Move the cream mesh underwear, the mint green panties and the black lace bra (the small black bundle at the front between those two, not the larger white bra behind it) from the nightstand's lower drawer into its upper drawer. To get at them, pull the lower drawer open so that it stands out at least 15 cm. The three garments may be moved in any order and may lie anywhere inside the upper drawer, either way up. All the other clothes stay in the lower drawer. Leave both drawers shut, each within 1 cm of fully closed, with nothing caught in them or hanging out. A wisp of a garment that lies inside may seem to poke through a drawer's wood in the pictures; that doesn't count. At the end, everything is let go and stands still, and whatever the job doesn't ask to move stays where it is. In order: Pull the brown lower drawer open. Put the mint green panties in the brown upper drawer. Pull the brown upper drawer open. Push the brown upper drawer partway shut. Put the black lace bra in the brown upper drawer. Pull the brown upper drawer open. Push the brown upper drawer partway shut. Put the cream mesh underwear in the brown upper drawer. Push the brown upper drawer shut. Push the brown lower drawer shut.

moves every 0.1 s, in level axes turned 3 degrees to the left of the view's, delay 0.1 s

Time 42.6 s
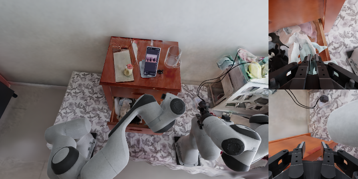C541 R605569376510574567488567427036e696581343 L552588384497596526591514462010e450539310

L481464496500497503491
L479463496500497502491
L474463497500496502491
L471462497499496503491
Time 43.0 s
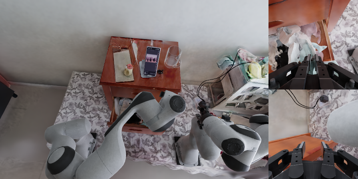C541 R605569376510574567488567427036e696581343 L548580383495596526592515463010e447537310

L467463498499495503491
L465464499499495503491
L463466501500496503491
L461469502500497503491
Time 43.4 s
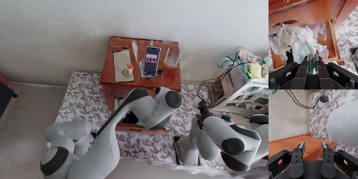C541 R605569376510574567488567427036e696581343 L540571383493596526593516466009e443535310

L461474503500498502491
L463480503
L466485503
L474490502
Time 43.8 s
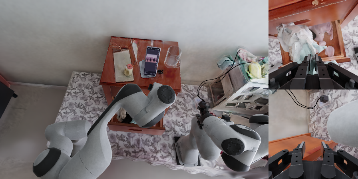C541 R605569376510574567488567427036e696581343 L531564385492597525593516467009e438534309

L477492502
L479492502
L479492502502499502491
L479491501502499502491
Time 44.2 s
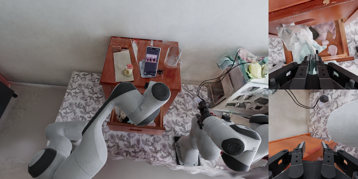C541 R605569376510574567488567427036e696581343 L527562385492597524593516467009e435533309

L479491501502499502491
L480491501502499502491
L482492500502499502491
L484492500503499502491
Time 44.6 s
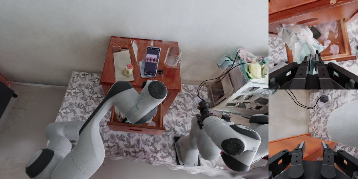C541 R605569376510574567488567427036e696581343 L524561386492597523593516467009e434533308

L484492500503499502491
L485493500503499502491
L487493500503499502491
L488494500502499502491
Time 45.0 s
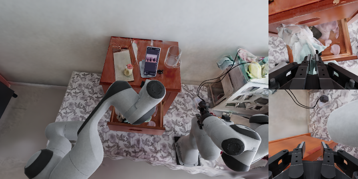C541 R605569376510574567488567427036e696581343 L522561386492597523593516467009e433533308

L489494499502499502491
L489494499502499502491
L489494499502499502491
L491494499
L494496499
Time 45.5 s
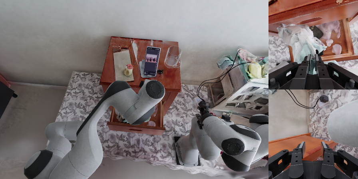C541 R605569376510574567488567427036e696581343 L520560386491597524593517467009e433533307

L497498500
hold
hold
hold
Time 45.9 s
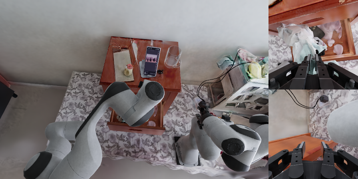C541 R605569376510574567488567427036e696581343 L519559386490596525593518468009e432534306

hold
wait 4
R489508495498500500511
R477517490496500500511
R467524487495501500507e495469507
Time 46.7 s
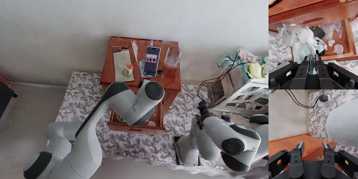C541 R604570375509575566489566426043e696581343 L519559386490596525593518468009e432534306

R473520490497502499500e495468513
R471521489497503499511
R467522486496502500511
R462526484495502500508
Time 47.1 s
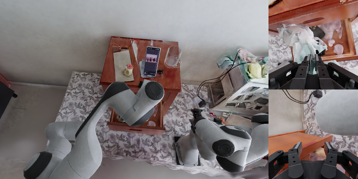C541 R596576372508578562489563423054e695575342 L519559386490596525593518468009e432534306

R471521487497502499500e489461517
R471522487497502499510e487458515
R468524485496502499510
R463527483495501500507
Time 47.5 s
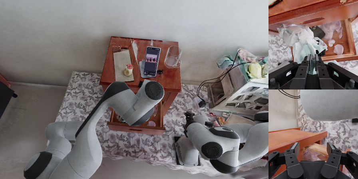C541 R587582368508580559488560421064e693566343 L519559386490596525593518468009e432534306

R472522487496502499500
R471523486496502499511e482461494
R469525485495502499511e479460488
R465528484495502500507
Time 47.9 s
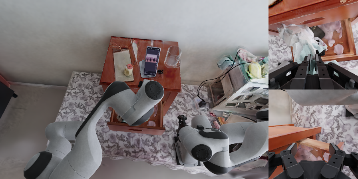C541 R577589364506583555489556418075e689556342 L519559386490596525593518468009e432534307

R473522489497503499500
R472524491498503498506e475462479
R469526491498503499506e470460477
R465530492498503499500
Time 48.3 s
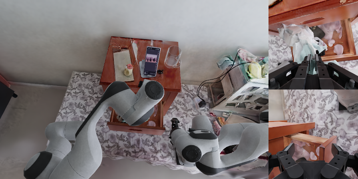C541 R568595361505586551488552415083e683547338 L519559386490596525593518468009e432534307

R474525494499503498500
R473527497499503498500
R470529498e459461478
R465532500e451459474
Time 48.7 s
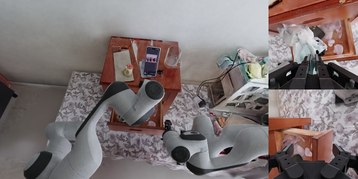C541 R559602360505587550488550414085e675538331 L519559386490596525593518468009e432534307

R473527501500502498500
R479531501500502497500
R483536498500502497500
R488536493e468480486
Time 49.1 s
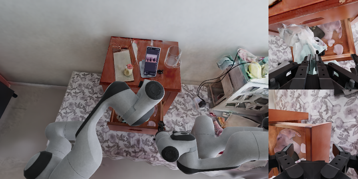C541 R551610361506587550487550414085e665530325 L519559386490596525593518468009e432534307

R493536491e473486485
R497526488
R498515487
R498509482
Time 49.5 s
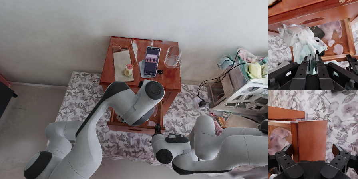C541 R549618360508586550488551415085e658526321 L519559386490596525593518468009e432534307

R498508477e497502491
R497507470e497502489
R497506466
R497505465
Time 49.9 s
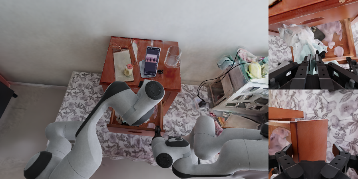C541 R548618356507586551486552415085e658527318 L519559386490596525593518468009e432534307

R498504464
R499504471e496500493
R500504477e495500494
R501504483
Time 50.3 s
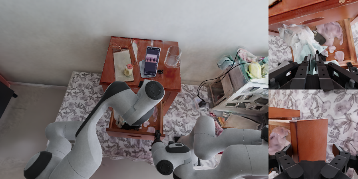C541 R547618349506586551487551415085e658527315 L519559386490596525593518468009e432534307

R502504488
R504482492
R506460494
R520448502500500498500
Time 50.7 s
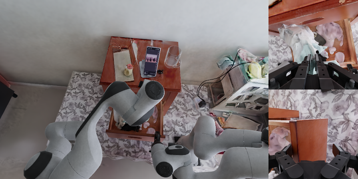C541 R547617348507586551486551415085e658529314 L519559386490596525593518468009e432534307

R533442512502499499500e549542498
R548445522504498499500e560556500
R557448528506498500500
R561451531507498501500
